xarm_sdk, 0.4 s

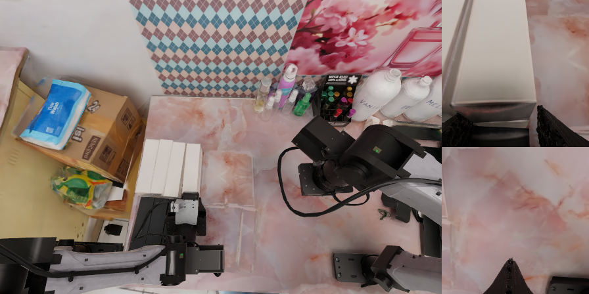R 190 -207 164, 3 0 -100, 6 -100 0, 0. L 158 100 54, 83 1 -56, -1 -100 -3, 49. Camera 63 2 728, 36 2 -93, 3 -100 -1
right.set_servo_cartesian([190.0, -207.1, 163.9, 179.8, -1.8, 3.4])
right.set_gripper_position(0)
left.set_servo_cartesian([157.7, 99.5, 54.1, -177.0, -55.6, -3.2])
left.set_gripper_position(444)

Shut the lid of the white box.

right.set_servo_cartesian([190.0, -207.0, 164.0, 179.8, -1.8, 3.4])
left.set_servo_cartesian([143.9, 97.2, 58.2, -178.6, -54.5, -1.8])
left.set_gripper_position(436)
